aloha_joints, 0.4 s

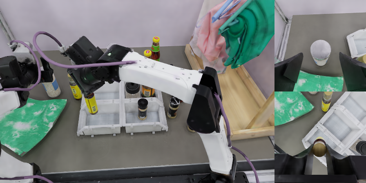R joints 61 117 116 -47 14 12, 287 137 221, 52 47 -72, 67 -74 0, 28. L joints 10 82 43 24 12 3, 437 349 177, 96 -4 -27, -4 -100 1, 86. Camera -197 -7 765, 64 -4 -76, -6 -100 0
[0.173, 1.438, 0.747, 0.417, 0.206, 0.053, 0.99, 1.067, 2.038, 2.033, -0.813, 0.251, 0.215, 0.32]

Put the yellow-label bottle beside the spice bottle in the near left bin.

[0.161, 1.564, 0.729, 0.578, 0.192, 0.050, 1.00, 1.066, 2.013, 1.811, -0.614, 0.254, 0.220, 0.00]
